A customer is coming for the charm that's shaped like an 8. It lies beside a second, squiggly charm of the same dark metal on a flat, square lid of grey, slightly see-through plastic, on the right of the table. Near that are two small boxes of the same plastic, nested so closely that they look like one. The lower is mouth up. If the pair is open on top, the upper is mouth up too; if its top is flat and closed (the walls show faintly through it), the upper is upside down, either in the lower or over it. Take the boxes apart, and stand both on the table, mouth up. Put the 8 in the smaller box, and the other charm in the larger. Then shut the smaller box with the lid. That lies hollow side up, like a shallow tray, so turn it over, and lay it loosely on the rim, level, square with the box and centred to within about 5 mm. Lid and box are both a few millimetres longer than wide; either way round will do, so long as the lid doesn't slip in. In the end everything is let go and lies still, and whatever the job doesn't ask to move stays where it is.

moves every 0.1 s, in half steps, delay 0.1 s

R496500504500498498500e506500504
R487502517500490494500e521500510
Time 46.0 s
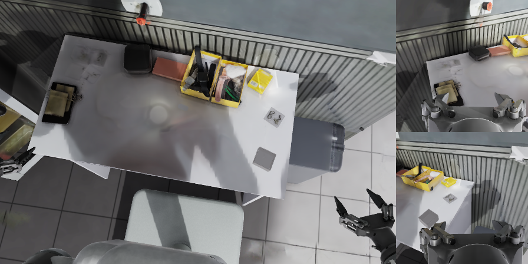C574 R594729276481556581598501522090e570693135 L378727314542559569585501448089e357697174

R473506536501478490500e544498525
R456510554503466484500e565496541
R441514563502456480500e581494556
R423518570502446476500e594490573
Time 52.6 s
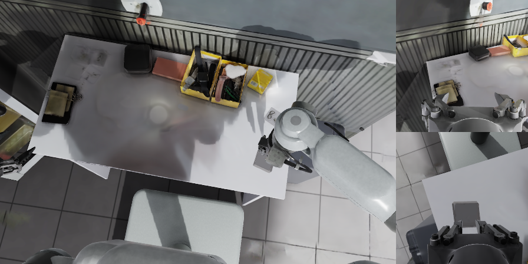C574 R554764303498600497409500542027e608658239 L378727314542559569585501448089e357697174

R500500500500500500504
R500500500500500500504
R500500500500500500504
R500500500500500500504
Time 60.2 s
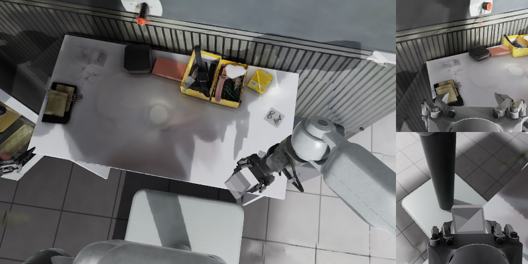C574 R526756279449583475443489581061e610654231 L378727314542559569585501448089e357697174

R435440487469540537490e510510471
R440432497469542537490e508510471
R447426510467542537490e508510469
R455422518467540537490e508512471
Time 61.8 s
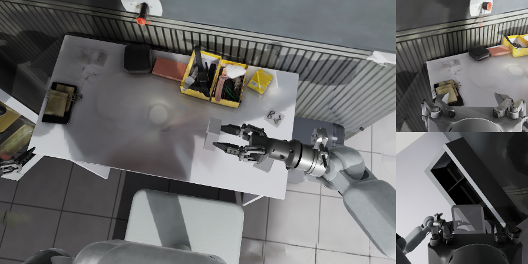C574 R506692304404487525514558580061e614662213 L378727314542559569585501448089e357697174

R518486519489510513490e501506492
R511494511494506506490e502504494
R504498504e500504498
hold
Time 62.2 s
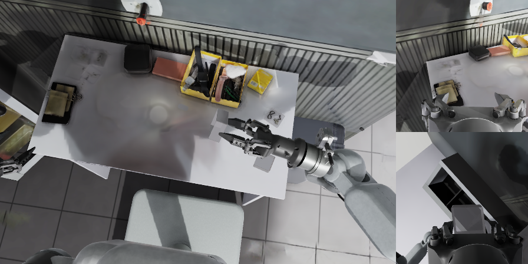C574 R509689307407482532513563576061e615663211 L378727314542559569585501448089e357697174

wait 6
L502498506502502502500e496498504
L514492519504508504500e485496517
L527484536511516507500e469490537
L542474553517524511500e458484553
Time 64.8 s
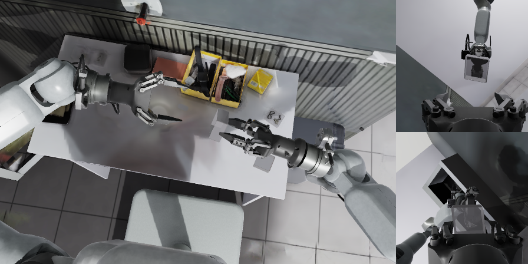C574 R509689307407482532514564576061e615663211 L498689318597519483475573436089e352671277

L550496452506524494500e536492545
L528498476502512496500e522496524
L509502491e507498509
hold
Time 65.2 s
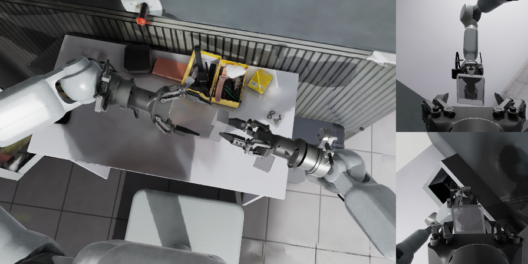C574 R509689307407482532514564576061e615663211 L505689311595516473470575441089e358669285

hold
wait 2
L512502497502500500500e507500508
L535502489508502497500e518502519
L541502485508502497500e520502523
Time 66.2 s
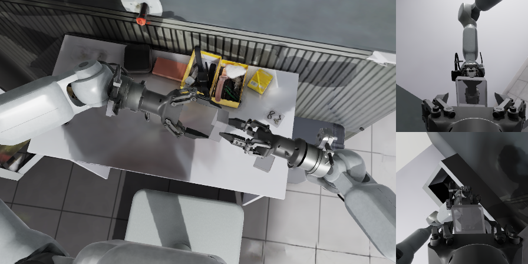C574 R509689307407482532514564576061e615663211 L510689309595516473471578444089e361669288

hold
L500500500500500500494
L500500500500500500494
L500500500500500500488
L500500500500500500488
L500500500500500500488
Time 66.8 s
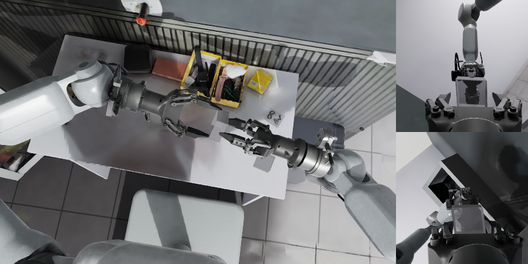C574 R509689307407482532514564576061e615663211 L511689309595516473471578444079e361669288

L500500500500500500488
L500500500500500500488
L500500500500500500488
L500500500500500500488
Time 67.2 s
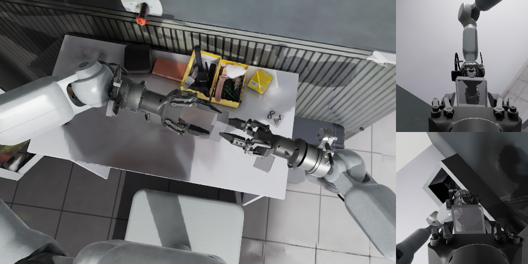C574 R509689307407482532514564576061e615663211 L511689309595516473471578444062e361669288

L500500500500500500488
L500500502500500500488
L500500500500500500494
L500500500500500500494
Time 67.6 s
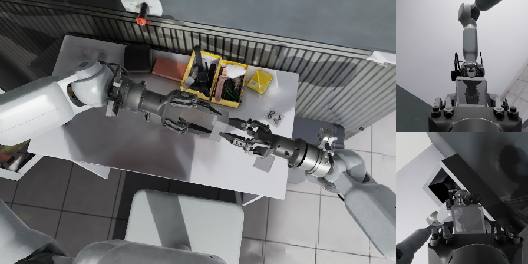C574 R509689307407482532514564576061e615663211 L511689309595516473471578444056e361669288

L500500500500500500494
L500500500500500500504
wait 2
R500500500500500500530
R500500500500500500530
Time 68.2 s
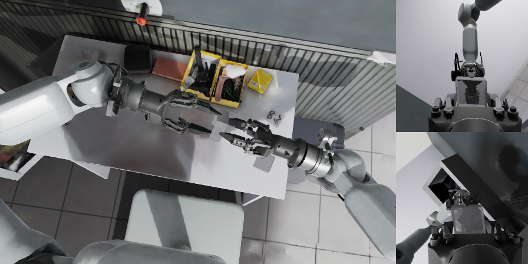C574 R509689307407482532514564576067e615663211 L511689309595516473471578444056e361669288

R500500500500500500522
R500500500500500500506
hold
hold
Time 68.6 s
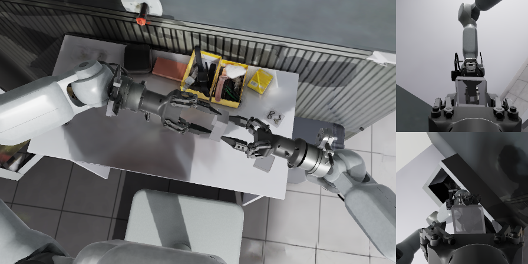C574 R509689307407482532514564576089e615663211 L511689309595516473471578444056e361669288

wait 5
R506502498e500496498
R523504492e499490492
R543508489e497484486
R553508488e497482482
R551506488e496484480
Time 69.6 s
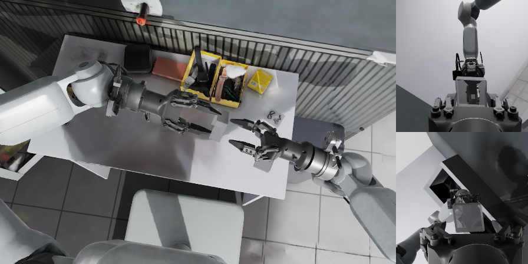C574 R516691305407481532513564576089e614661209 L511689309595516473471578444056e361669288

R537502491e497488486
R518500497e498494494
R504500500
hold
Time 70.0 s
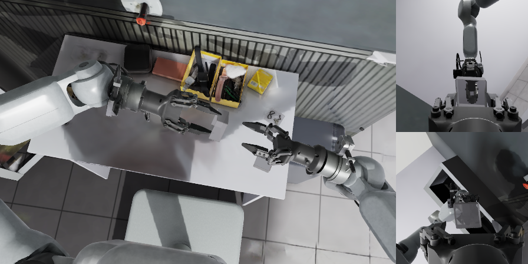C574 R521691304407481532514564576089e614659207 L511689309595516473471578444056e361669288

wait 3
R494516498495498492500e498488506
R480560496488492471500e492464521
R467620489481486443500e481432544
R474670476478480420500e467406567
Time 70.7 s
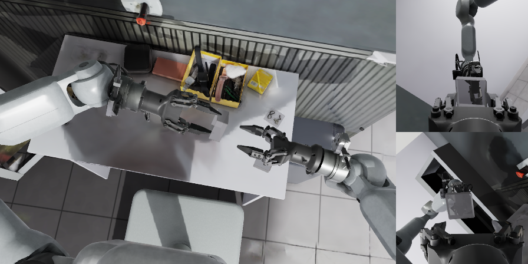C574 R517705304404504528524566572089e611651212 L511689309595516473471578444056e361669288

R501704462476472400500e451390588
R545714454481466387500e432388608
R587694461491460384500e417396617
R617660477499456388500e405412620
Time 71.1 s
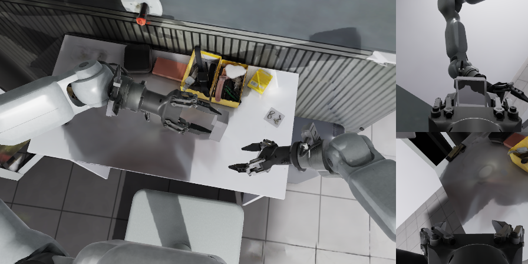C574 R526750296435576506554542573089e600633230 L511689309595516473471578444056e361669288

R621612503506452399500e401432614
R602568524511452415500e406452602
R569536533511460439500e422470578
R534516521507474465500e450484548
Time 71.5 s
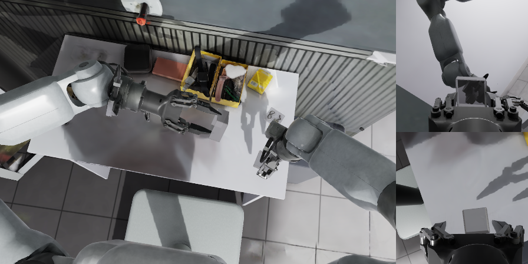C574 R549769300491600501543503590089e585622248 L511689309595516473471578444056e361669288

R511506507503488486500e478494522
hold
hold
hold
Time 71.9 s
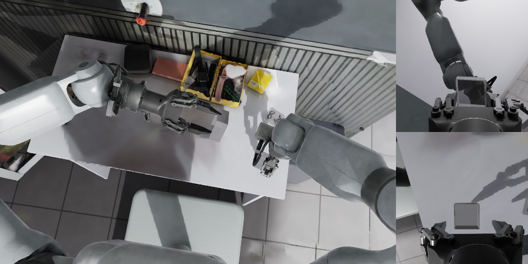C574 R550770300497600502538499592089e580620252 L511689309595516473471578444056e361669289

hold
L504528498503502510500e509498507
L511600489511508533500e530490528
L509688481519516561500e560480553
L485744487527522584500e588474569
L447760510536522597500e610468572
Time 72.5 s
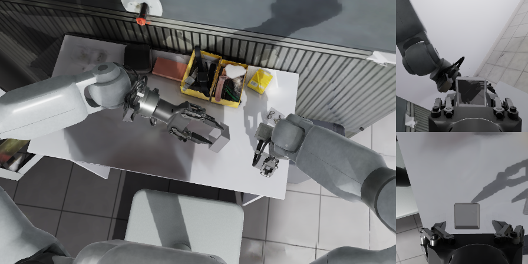C574 R550770300497600502538499592089e580620252 L512718307582549469442569456056e370667295

L411736541544520601500e622464567
L389688567548518597500e623466555
L394624581546514581500e613470539
L416568577539508561500e590476525
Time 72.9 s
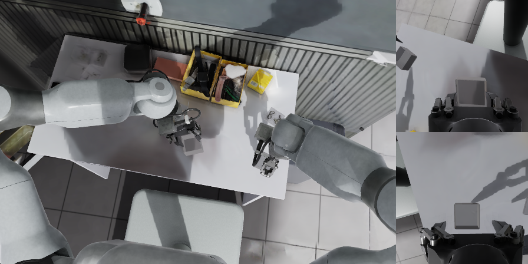C574 R550770300497600502538499592089e580620252 L491768318516598491402515484056e394660308

L448530552525504536500e555486512
L482510522511502513500e522494504
L494502506
hold
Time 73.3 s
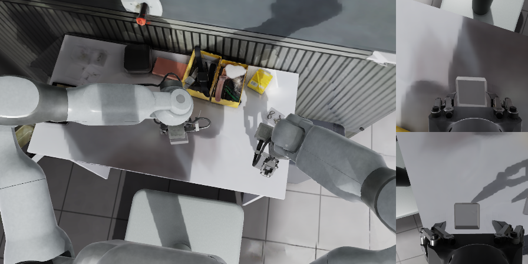C574 R550770300497600502538499592089e580620252 L484772324501600502401501487056e404658311

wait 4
L500504502
L500508500
L500510500
L500510498
L500508498
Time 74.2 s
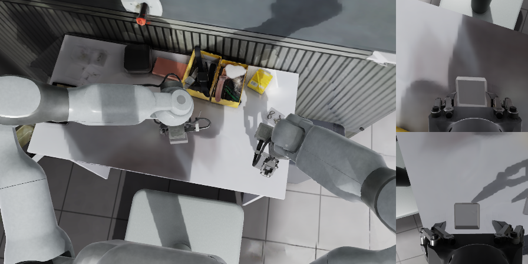C574 R550770300497600502538499592089e580620252 L484773325500600503401501487056e404658311

L502504498498500500514
L502504498498500500510
L502502498500500498506
hold
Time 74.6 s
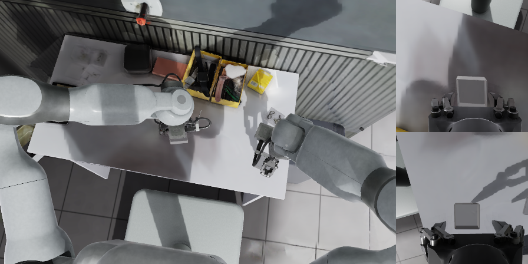C574 R550770300497600502538499592089e580620252 L484774325501600503401501487065e404659311

hold
hold
L500488500500500500523
L500476500500500500523
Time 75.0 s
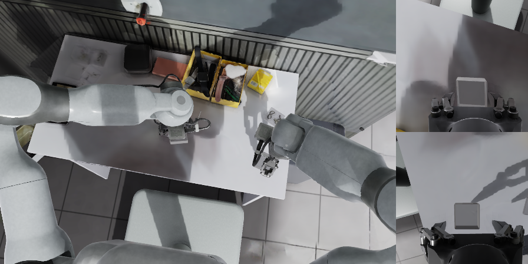C574 R550770300497600502538499592089e580620252 L484774324501600502401501487069e404658311

L502472502500500500516
L502482502
L500494502
hold
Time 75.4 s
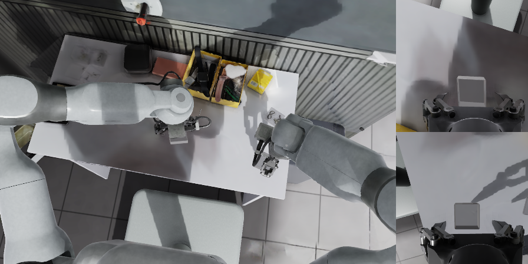C574 R550770300497600502538499592089e580620252 L484770325500600502401501487088e402657310

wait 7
L493494511500496496500e486496495
L473484538497484486500e449490484
L444468575496470474500e407484465
L418454603497458464500e375484444
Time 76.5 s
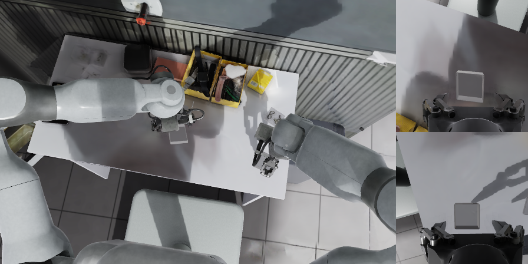C574 R550770300497600502538499592089e580620252 L481767329508600500402508480088e395656307

L406440612501450456500e362490425
L402430608502450452500e367500412
L405430592504456452500e385508411
L419440573505464459500e414512423
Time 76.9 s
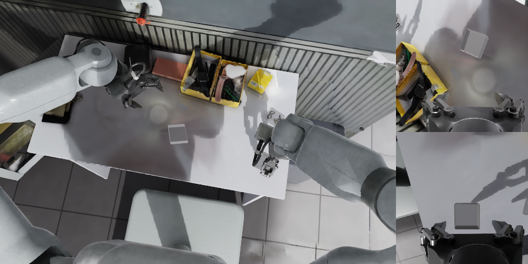C574 R550770300497600502538499592089e580620252 L461751354544589510426542447088e368655291

L447464542502478476500e450510452
L479486516501492490500e482504481
L496498502
hold
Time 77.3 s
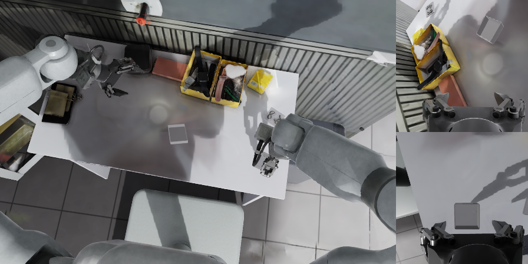C574 R550770300497600502538499592089e580620252 L454746360552584516437550441088e359656283

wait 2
R498504500500502500494
R494510500500502500494
R492512499498502502488e462484523
R492510497498502502488e450478526
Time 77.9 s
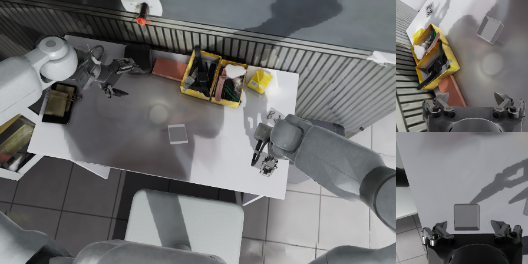C574 R548771300495600502539500592082e578620254 L454746360552584516437550441088e359656283

R506510500500500496488
R502512500500500498488
R498516498500502500490e473496520
R498516500500502500494e468496523
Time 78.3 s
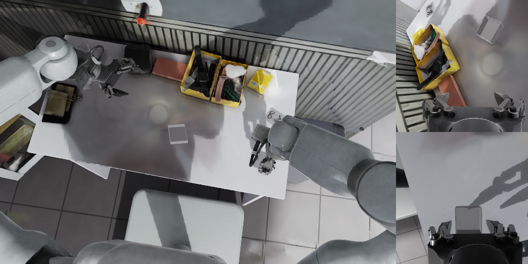C574 R548773300496600502539499592067e573619257 L454746360552584516437550441088e359656283

R506510498498500498488
R504504498500500500488
R502500500500500500488
R500500500500500500488
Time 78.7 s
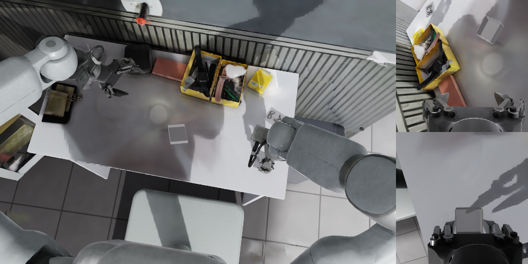C574 R549775300497600502540499592052e570618260 L454746360552584516437550441088e359656283

R500500502500500500488
R502500502500502500488
R502500500500502500494
R500500500500500500494
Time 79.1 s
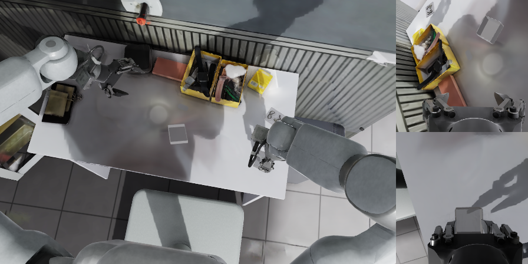C574 R549775300497600502540499592050e570617259 L454746360552584516437550441088e359656283

R500480500500500500494
R500460500500500500504
R502468504
R502488504e486488495
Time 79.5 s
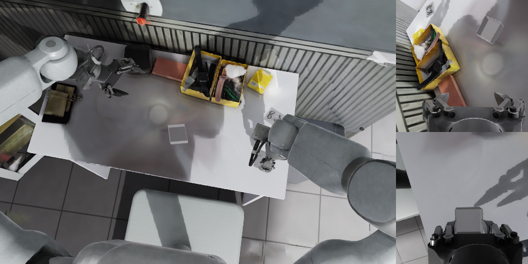C574 R548771300496600502540500592050e569616257 L454746360552584516437550441088e359656283

Re488494503
hold
hold
hold
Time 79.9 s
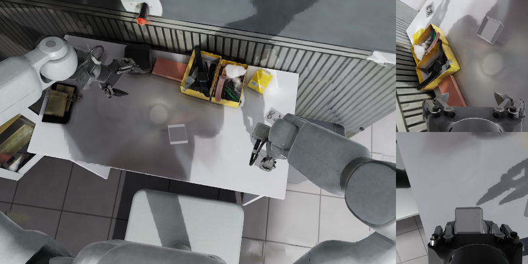C574 R549770301497600502540499592050e566614258 L454746360552584516437550441088e359656283

R479498514500492498500e483498513
R424496548502468496500e439500545
R344500576504442496500e388508577
R280514565502426500500e357520590
R269528524496428502500e360532579
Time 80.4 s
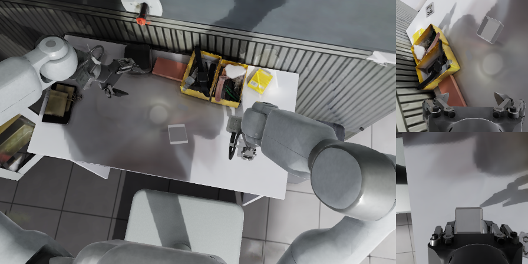C574 R529769310498600503514497599050e554615266 L454746360552584516437550441088e359656283

R331528495494450500500e400528552
R423516492496478500500e454516524
R482506497
hold
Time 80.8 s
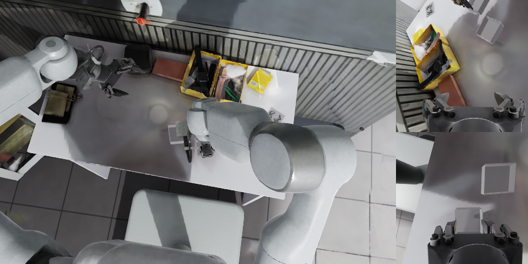C574 R503773311496600500485500599050e537619275 L454746360552584516437550441088e359656283

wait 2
R498506500
R498510500
R500510500e543524513
R500506502e557528514
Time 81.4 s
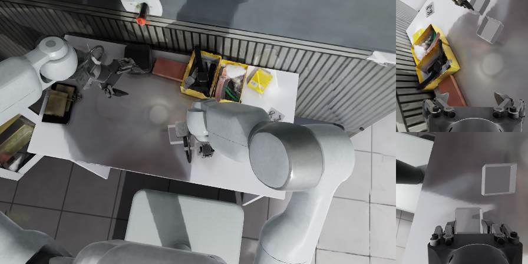C574 R503774311497600500485500599050e538620276 L454746360552584516437550441088e359656283

R492502499500502504514
R494500500500502502510
R498500498500500502506
hold
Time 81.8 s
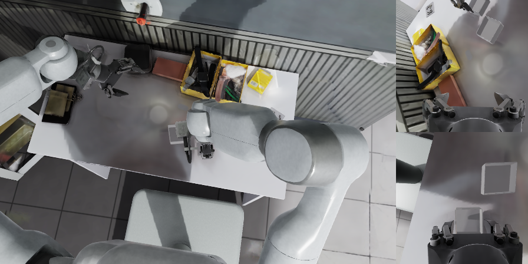C574 R502775311496600500485499599060e544623277 L454746360552584516437550441088e359656283

hold
hold
R500460500
R500420500
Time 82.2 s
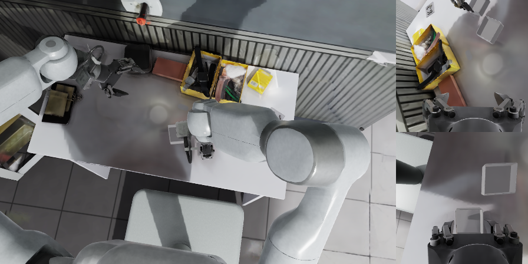C574 R503773310496600499485501599060e545622276 L454746360552584516437550441088e359656283

R499438510e526474470
R499476508e521498492
hold
hold
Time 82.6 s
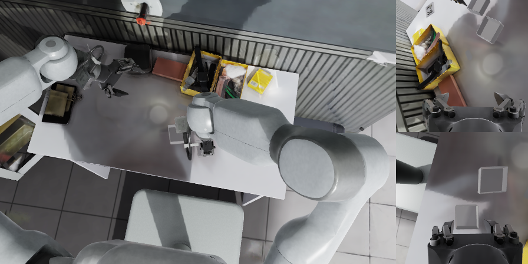C574 R502765311496600501485499599060e548618272 L454746360552584516437550441088e359656283

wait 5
R523500518498510498500e502502502
R583496558498538498500e516506501
R659490604498568496500e534510497
R720482623500586496500e544514497
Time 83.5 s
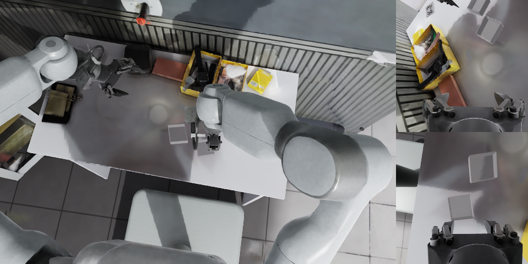C574 R512764318497600499503502600060e550619272 L454746360552584516437550441088e359656283

R740472616504586500500e546514494
R719468587506572500500e542512493
R653476552506548498500e528510496
R566490521504520498500e512504499
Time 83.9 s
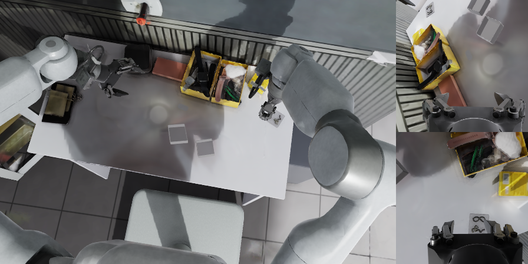C574 R553759338497600502554500584060e558622271 L454746360552584516437550441088e359656283

R512498505
hold
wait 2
R500536504e503520516
R500602502e511560541
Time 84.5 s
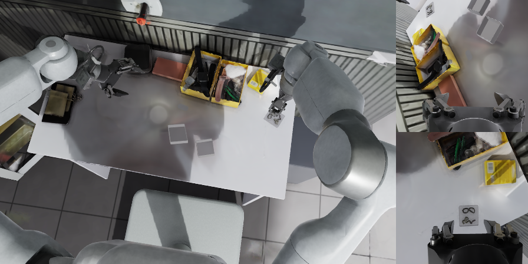C574 R557759340498600503558499581060e559623272 L454746360552584516437550441088e359656283

R497624492e514572547
R497576486e508544527
R498520496
R498498506
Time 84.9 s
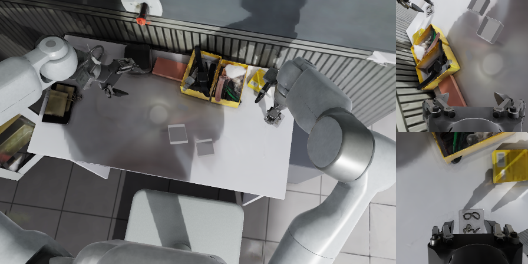C574 R558776339498600502558499581060e561632278 L454746360552584516437550441088e359656283

R498498504
R500498504
R500498504
hold
hold
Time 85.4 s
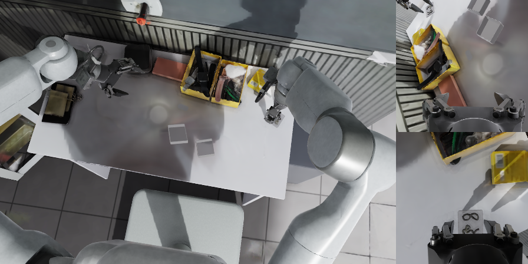C574 R557776340498600503558499581060e561632278 L454746360552584516437550441088e359656283

hold
R498500502500500500494
R498504504500500500494
R498506504500500500488
R496508502498500500488
R496508504498500500489
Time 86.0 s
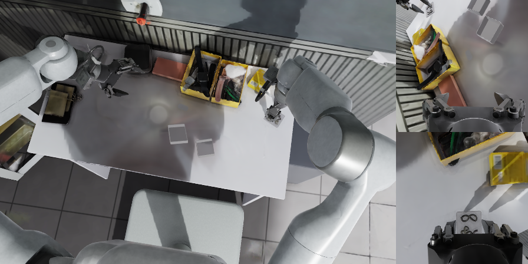C574 R557776341498600503558499581049e561633278 L454746360552584516437550441088e359656283

R496508502500500500494
R498514500
R498518498
R498512498498500500494
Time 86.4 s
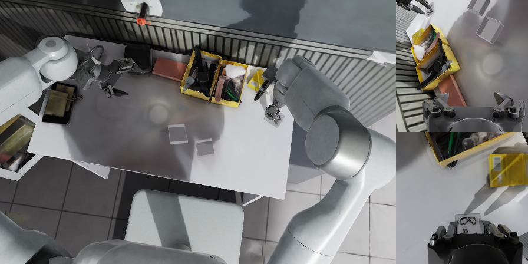C574 R557778342498600503558499581041e560634279 L454746360552584516437550441088e359656283

R498506498498500500494
R498502500500498500488
R498502498500498500488
R500502496498500500488
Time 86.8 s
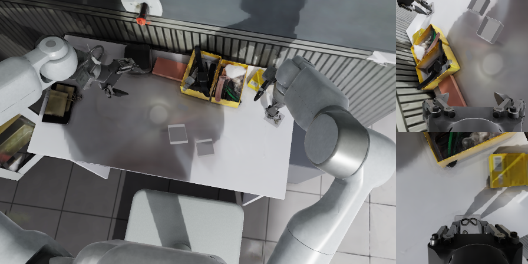C574 R557779342497600503558499581032e560635280 L454746360552584516437550441088e359656283

R500502496498500500488
R500502498500500500494
R500502498500500500494
R500462498500500500494
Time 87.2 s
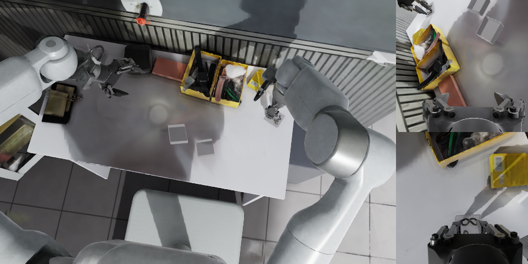C574 R557779342497600503558499581032e560633279 L454746360552584516437550441088e359656283

R500422498500500500504
R505436508
R505474508
R502498498
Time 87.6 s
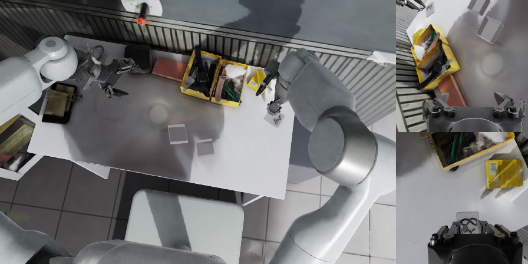C574 R556769342497600503558499581032e560629276 L454746360552584516437550441088e359656283

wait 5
R500474500e497486490
R502426500e494460472
R502410506e493454466
R503446510e496474480
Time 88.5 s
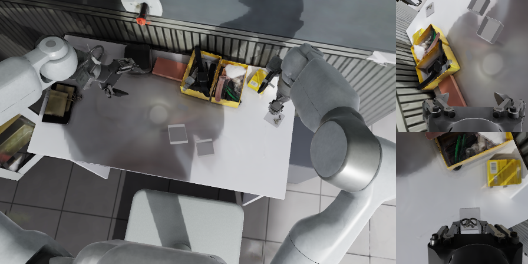C574 R556761341497600502558500581032e559625273 L454746360552584516437550441088e359656283

R500486504
hold
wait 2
R496502498500496498500e498500502
R483510493498484498500e496502502
